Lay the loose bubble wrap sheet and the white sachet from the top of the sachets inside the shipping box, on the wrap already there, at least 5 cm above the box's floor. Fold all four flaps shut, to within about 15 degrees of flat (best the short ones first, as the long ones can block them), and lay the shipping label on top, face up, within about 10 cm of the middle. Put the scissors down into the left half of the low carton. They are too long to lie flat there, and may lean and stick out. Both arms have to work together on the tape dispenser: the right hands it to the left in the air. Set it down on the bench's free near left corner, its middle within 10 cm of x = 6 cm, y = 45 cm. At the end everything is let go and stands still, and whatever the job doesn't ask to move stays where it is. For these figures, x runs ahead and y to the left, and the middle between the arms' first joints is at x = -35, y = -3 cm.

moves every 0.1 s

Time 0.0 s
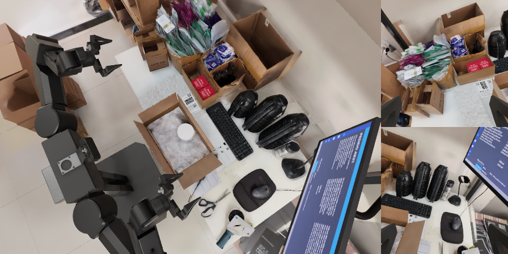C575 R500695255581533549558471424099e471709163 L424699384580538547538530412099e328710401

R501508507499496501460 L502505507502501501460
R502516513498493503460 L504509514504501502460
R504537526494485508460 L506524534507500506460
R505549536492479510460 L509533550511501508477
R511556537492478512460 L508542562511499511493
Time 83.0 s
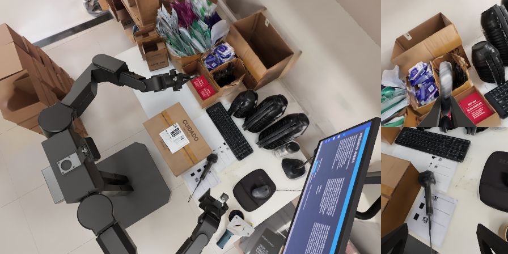C575 R530771245529572563581517444074e467718158 L502746386591524534522540411010e390743401

R514527443499505496500 L504508565475481495491
R513526444499505495500 L505508563475482495491
R514527442499505495500 L507510559475483496491
R512526441499505496500 L509509556475483495491
R514527440499505496500 L509509555475484495491
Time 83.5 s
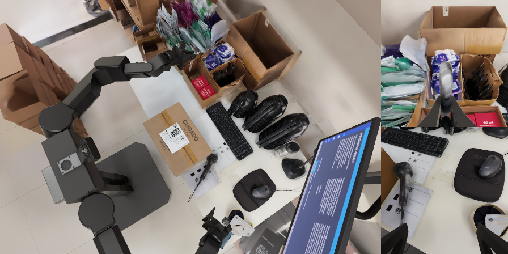C575 R535779225538566565581511442074e460715154 L503745414582532547549502413010e390747400

R513526440499505495500 L508508554476485496491e518496494
R514527439499506495500 L506505541483488497491e515493496
R512526439499505495500 L504499528490491498491
R512526440498505496500 L505504508494497499491
R511525442498505496500 L507506497
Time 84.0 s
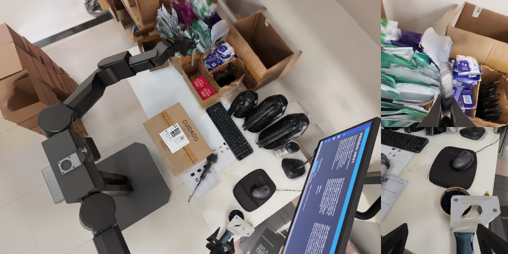C575 R541787202548557567580504440074e460715154 L504746433575541552563478426010e395745398

R508520455498504497500 L505505494
R504518469497503500500 L505505494
R501512485 L505505494
R498510491 L504504495
R497508495 L502504497
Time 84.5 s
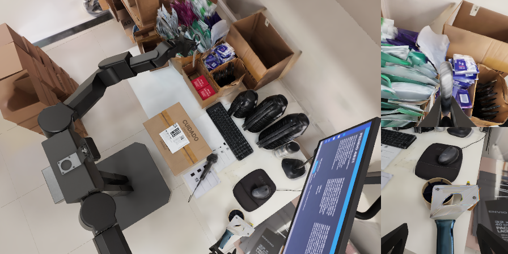C575 R545790191553554565577500436074e462716155 L505747431576541551563477425010e396745398

R496508495 L500503499
R496508495 L500502500
R496508495
R497506496
R499503498
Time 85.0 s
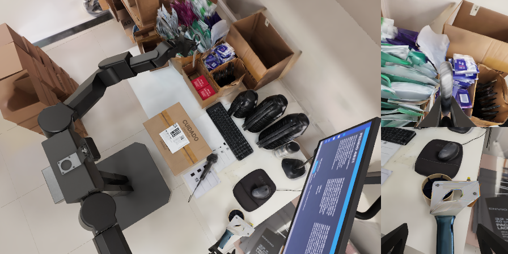C575 R544792189552556564577500436074e462716155 L505747431576541551563477425010e396746398

R499502499
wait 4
L500507500
L500513499
L499531499
L499545499
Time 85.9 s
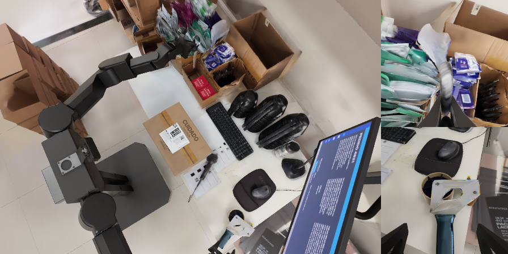C575 R544792189552556564577500436074e462716155 L505750432576540552563477425010e396747397

L498553498
L497553499
L497550499
L497550500
L498546499
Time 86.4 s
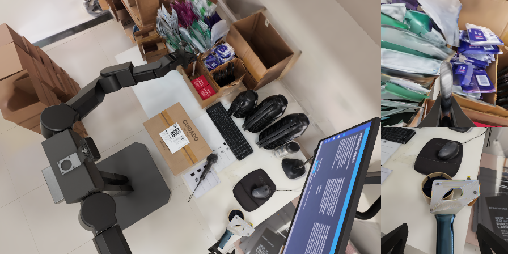C575 R544792189552556564577500436074e462716155 L505776431576540551562477425010e393759394

L498541500
L498531501
L498525501
L498518501
L499514500
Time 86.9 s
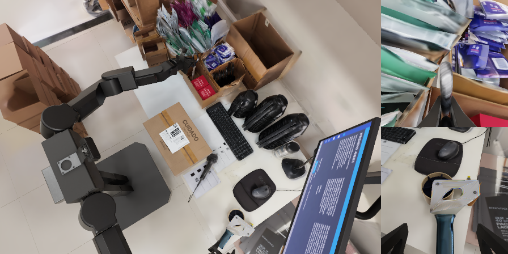C575 R544792189552556564577500436074e462716155 L504787431576541551563478425010e393764392

L499508500
L499504500
L499503500500500500519
L499503500500500500519
L499503500500500501516
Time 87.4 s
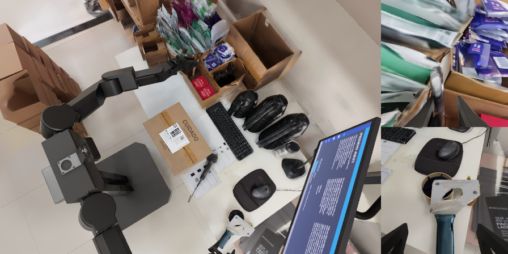C575 R544792189552556564577500436074e462716155 L504788431576541551563477426026e394765391

L499503499
L499503500
L499502499
hold
hold
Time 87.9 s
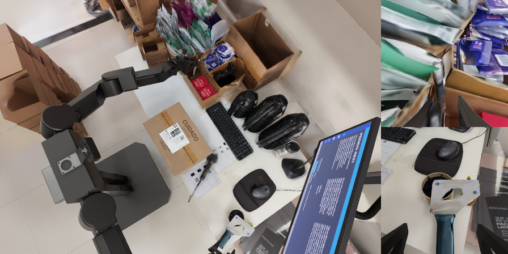C575 R544792189552556564577500436074e462716155 L504789431575541551563477426027e393765391

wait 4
R501505501 L497498499
R501509501 L494496497
R502521502 L487491490
R504528501499499500500 L480486488
R504534501 L476481487
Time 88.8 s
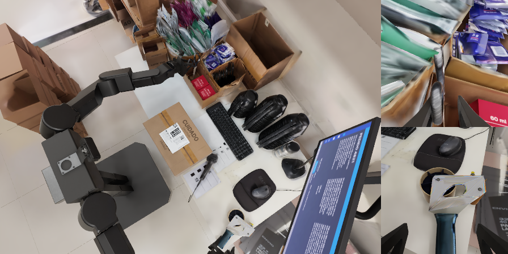C575 R544799191552556565578500438074e466719158 L500789427574543551564477426027e389766392

R506533501499499500500 L477478485
R504525498 L476460480501502498500
R504517496 L473444478
R502506496 L476437475504508501540
R502501495 L480442470505514504540
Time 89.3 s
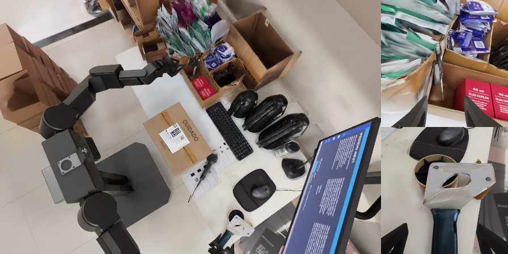C575 R546810191551556565579500438074e473725163 L486773417574549546561480423051e377761398

R501499498 L484451468507519509540
R501499498 L487463465507524514539
L487470465506525517528
L486470468506524516512
L486470469506524516500
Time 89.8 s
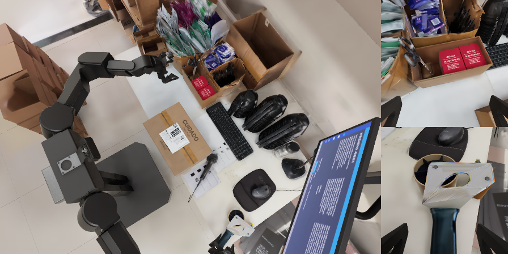C575 R546810191551556565579500438074e473725163 L479760399571568518525500403099e371743405

L486472468505524516500
L488472469505523516500
L487472470505523516500
L489473470505523516500e512457501
L491474470505523516500e516454499
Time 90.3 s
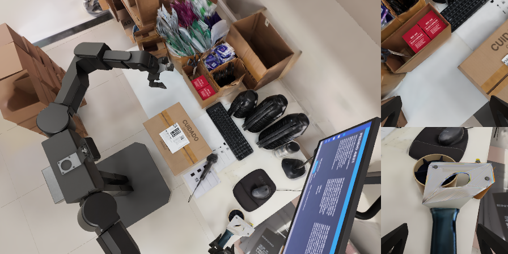C575 R546810191551556565579500438074e473725163 L470750381548588496478508403099e374726406

L490475471506523517500
L492476469504523517500
L493478469504522516500e519428485
L492474476507520516500e517416478
L494480486506514512500
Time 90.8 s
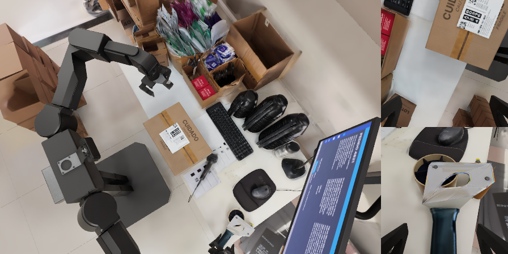C575 R546810191551556565579500438074e473725163 L464739364516598489438501422099e383700401

L499489493505508507500
L499496497501503503500
L500496502e500488495
L502494501e499491496
L501494501
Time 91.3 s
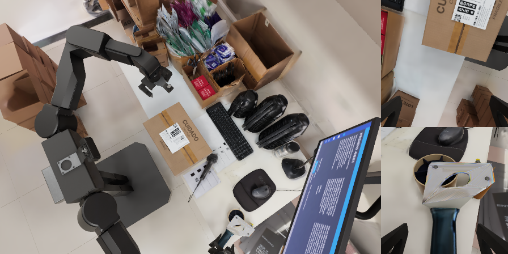C575 R546810191551556565579500438074e473725163 L463739363510599491434500425099e385692397

L502495500
L502495499
L502496500
L501498500
hold
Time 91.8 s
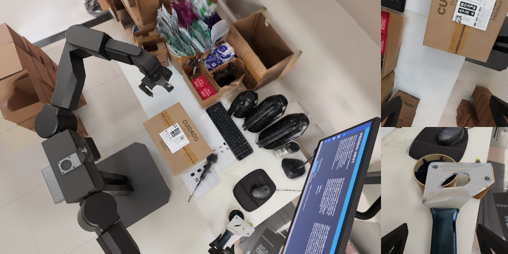C575 R546810191551556565579500438074e473725163 L463738363511599491434500425099e385691397

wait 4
R501503502
R503506503
R507513506
R508521510
R505525510
R503525506
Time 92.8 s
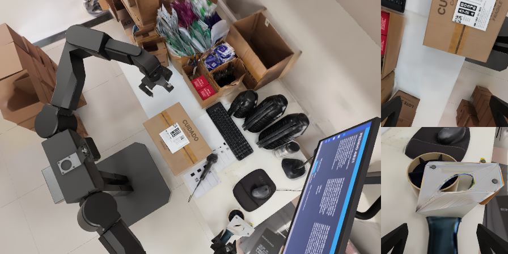C575 R550816195551555566579500439074e477731167 L463738363511599491434500425099e385691397

R503521501
R502520500
R500516500
R499512500
R498508499
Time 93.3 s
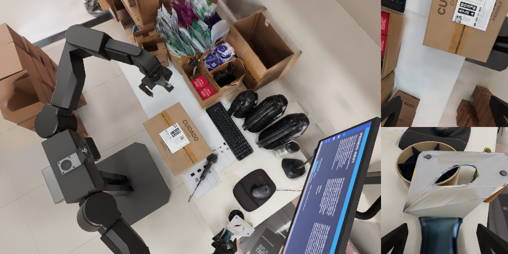C575 R551821196552556565579499438074e480735171 L463738363511599491434500425099e385691397

R498506499
R497505500
R497505501
R497505501500500502460
R497505501500500502460
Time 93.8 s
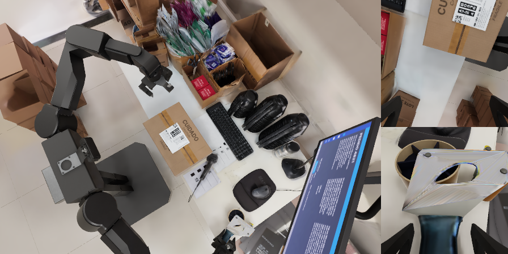C575 R551822196551556565579500438055e480736171 L463738363511599491434500425099e385691397

R498503500500500501460
R499502499500500500460
R499502499500500500460
R499502499500500500460
R499502499
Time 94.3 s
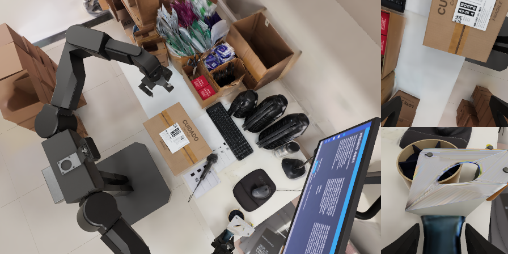C575 R551822196551555566579500438049e480736172 L463738363511599491434500425099e385691397

R499502500
hold
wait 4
R499493500
R499484500
R500460502
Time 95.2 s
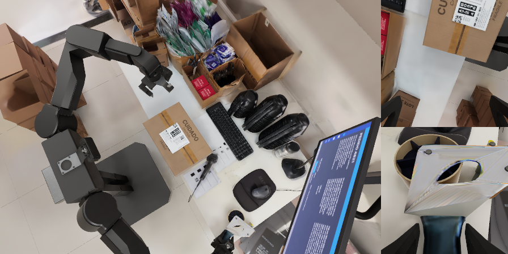C575 R550822195550559563579500438049e479734170 L463738363511599491434500425099e385691397

R500437504
R498420515508497498490
R500411530513496497490
R494416545516493498490
R486420551517491499490
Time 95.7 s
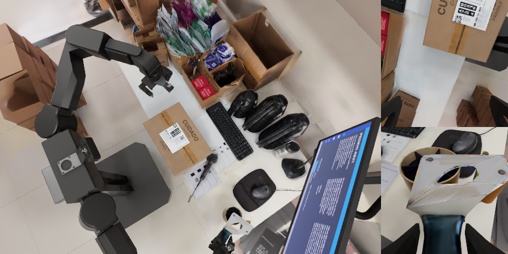C575 R543797202541560569581511443049e468720160 L463738363511599491434500425099e385691397

R483427552516491499490
R481431551515491498490
R477440555515491499490
R474447559515492499490
R470457563514491499490
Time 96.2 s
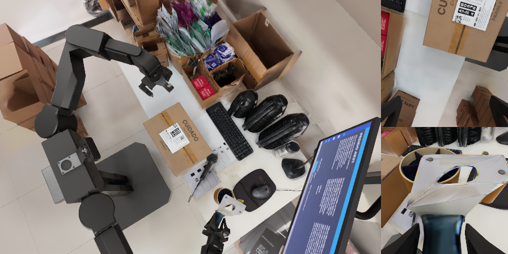C575 R532780224529549582585526455049e463717156 L463738363511599491434500425099e385691397

R466463566514490499490
R465468569514491499490
R464470571514491500490
R459473575514489501490
R458475573514489501490
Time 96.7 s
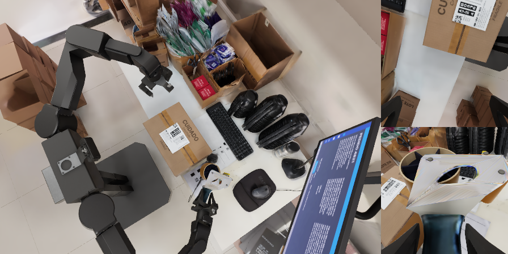C575 R517776253518538591587536467049e468719159 L463738363511599491434500425099e385691397

R458477569514490502490
R458479567513490502490
R457479567513490502490
R456479567513490503490
R456478565513490503490
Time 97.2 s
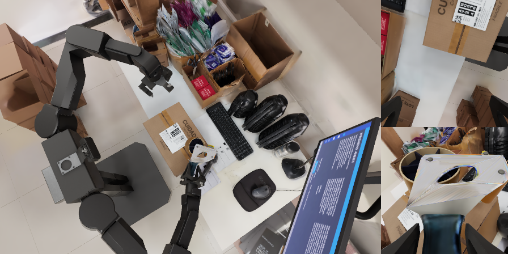C575 R503775281507526596588544481049e479726170 L463738363511599491434500425099e385691397

R457478564513490503490
R458478563513490503490
R459477563513491503490
R460475562514491503490
R460474562514491503490
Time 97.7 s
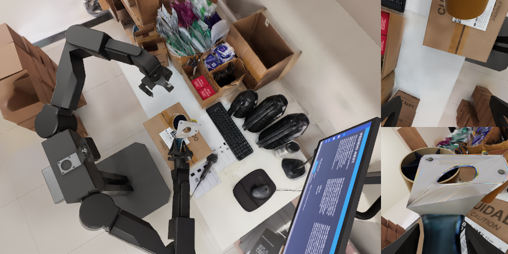C575 R482775314492511599585553501049e493741195 L463738363511599491434500425099e385691397

R464475562513492503490
R468477560513493503490
R472478557513495503490
R474479555512495502490
R483479540510496501490
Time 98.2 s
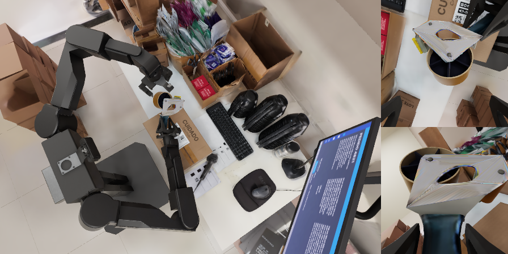C575 R466774340481498598580558516049e498753222 L463738363511599491434500425099e385691397

R491478527509498500490
R502478511507500499490
R508480504506501499490
R506479501506501499490
R503478500506500499490
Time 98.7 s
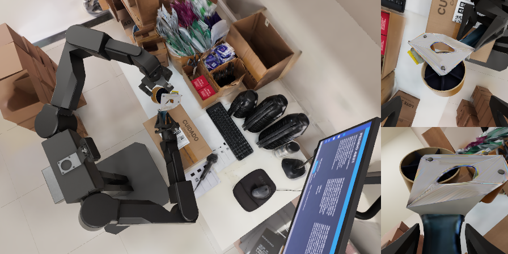C575 R464774346479495598579559520049e497756229 L463738363511599491434500425099e385691397

R502477500506500499490
R502477500506500499490
R501482500504500499490
R499488499
R500491499
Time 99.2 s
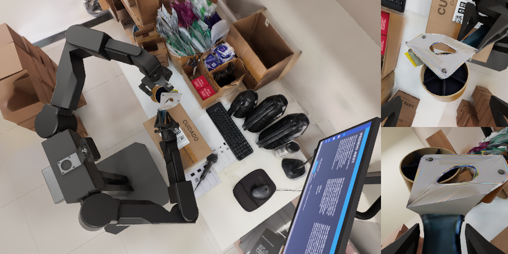C575 R464770347479491597578558522049e497756229 L463738363511599491434500425099e385691397

R502493500
R502495500
R501497500
hold
hold
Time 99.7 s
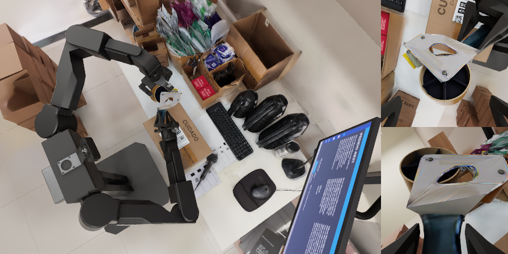C575 R464768347479490597579557523049e497755229 L463738363511599491434500425099e385691397

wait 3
L498503501
L497506502
L493515506e493493499
L490522508e491492499
L487525510
